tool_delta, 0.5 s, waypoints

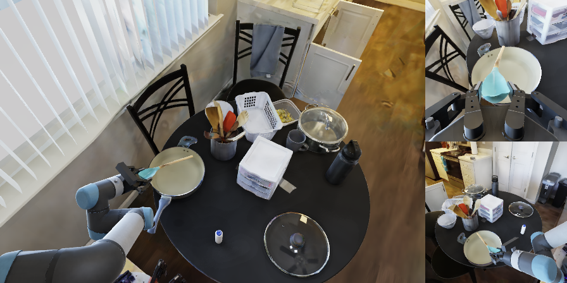R -282 1027 581, 47 61 64, 68 21 -70, 43. Camera 1231, 0 81 59, 100 0 0

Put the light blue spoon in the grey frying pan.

R471513497500499475460
